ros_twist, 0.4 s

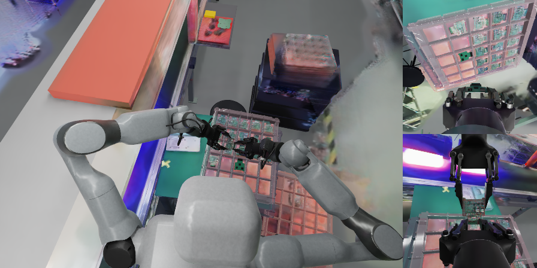R 440 -141 281, 39 59 -71, 92 -24 30, 28. L 442 -108 304, 7 -65 -75, 92 -24 30, 54. Camera -49 -9 1244, 49 2 -87, 7 -100 2

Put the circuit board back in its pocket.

right_twist: {linear: {x: 0.002, y: -0.006, z: -0.008}, angular: {x: 0.00, y: 0.00, z: 0.00}}
right_gripper: {position: 0.000}
left_twist: {linear: {x: -0.002, y: 0.019, z: 0.019}, angular: {x: 0.01, y: 0.00, z: 0.00}}
left_gripper: {position: 0.074}
